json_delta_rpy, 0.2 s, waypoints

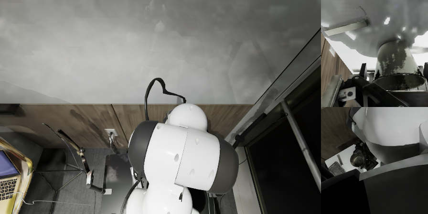R 297 10 89, -1 61 -80, -100 7 6, 86. Camera -2 6 1054, 54 -1 -84, -2 -100 0

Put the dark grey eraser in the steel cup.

{"arm": {"position": {"x": -0.5, "y": -1.8, "z": 4.0}, "rotation": {"roll": -0.3, "pitch": -0.4, "yaw": 0.0}, "grip": 0.99}}
